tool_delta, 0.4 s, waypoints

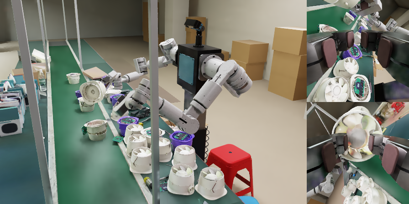R -363 543 1711, -17 -2 -99, -53 85 7, 67. L -197 573 1566, -27 31 91, 70 -58 41, 26. Camera 908, 0 34 94, 100 0 0

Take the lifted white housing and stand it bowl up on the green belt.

R445468481523458502534 L541494519480523506499
